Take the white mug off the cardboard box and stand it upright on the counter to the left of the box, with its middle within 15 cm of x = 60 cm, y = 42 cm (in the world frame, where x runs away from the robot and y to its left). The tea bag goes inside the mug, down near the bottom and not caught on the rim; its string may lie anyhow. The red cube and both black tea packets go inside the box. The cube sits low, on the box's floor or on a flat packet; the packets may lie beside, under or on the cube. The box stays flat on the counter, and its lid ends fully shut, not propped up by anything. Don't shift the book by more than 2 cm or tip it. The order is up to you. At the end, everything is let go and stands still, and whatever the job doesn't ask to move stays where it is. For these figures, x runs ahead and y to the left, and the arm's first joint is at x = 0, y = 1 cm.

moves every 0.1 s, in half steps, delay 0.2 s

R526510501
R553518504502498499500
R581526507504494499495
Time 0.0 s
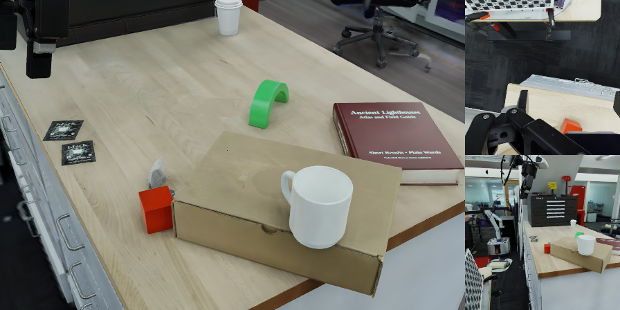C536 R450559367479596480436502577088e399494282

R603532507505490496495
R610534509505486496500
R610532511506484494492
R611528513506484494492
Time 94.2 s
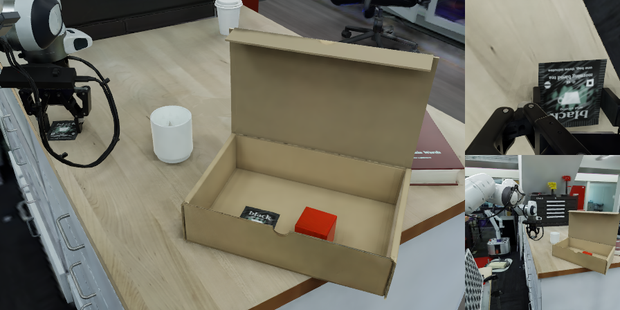C536 R413649478500600500400500502065e416550362

R497504499
R499504498
R499504498
R499474498
R499444498
R499444498
R501454496
R503472490
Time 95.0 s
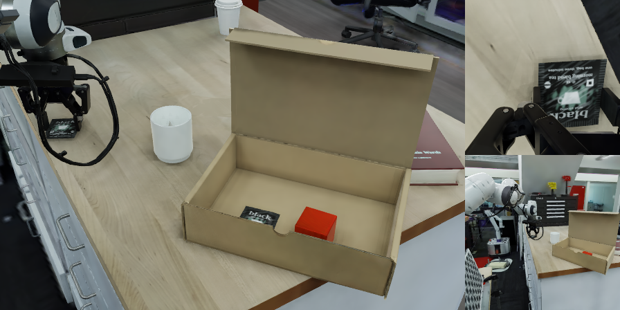C536 R413645479500600501400500502065e416549361

R504486488
R504492488494502500490
R502492489494502500490
R502490493
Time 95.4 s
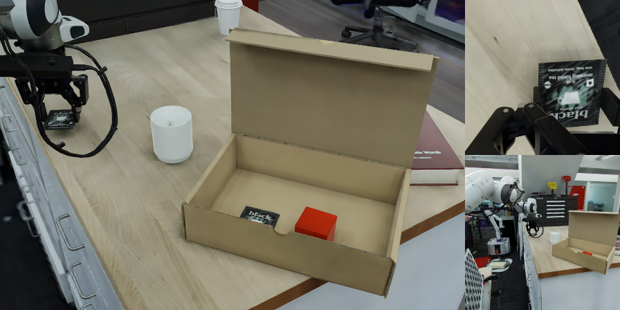C536 R413643479500600501400500502065e416547361

R501490497
R501492502
R501496504
R500498506
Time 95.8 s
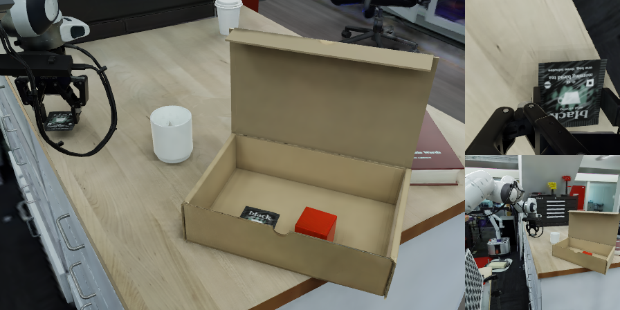C536 R413642477500600499400500502065e416547361

R499502504
R499502504
R499504504
R499504504
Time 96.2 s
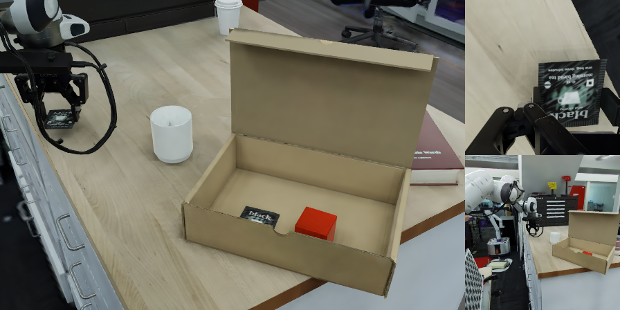C536 R413641478500600499400500503065e416547361

R499504504
R499504504
R499506504
R499506503
R499504503
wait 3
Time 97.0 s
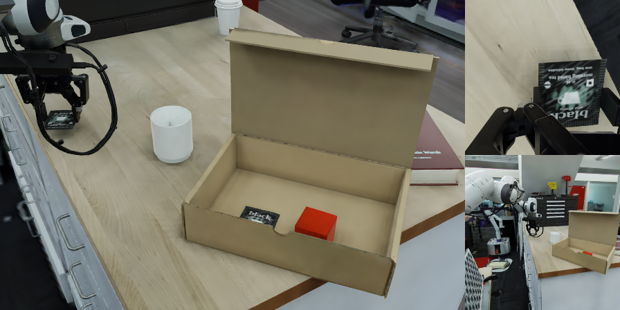C536 R413642478500600499400500503065e416547361

hold
hold
hold
hold
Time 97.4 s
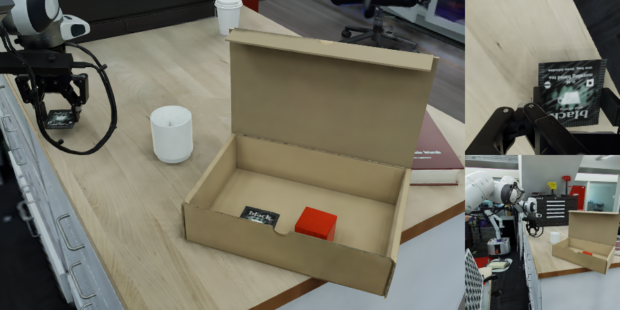C536 R413642478500600499400500503065e417546360

hold
R520492480
R541486460
R559478440502502499490
R574470424504504499490
R577462412
R553468423
R549468418504500499490
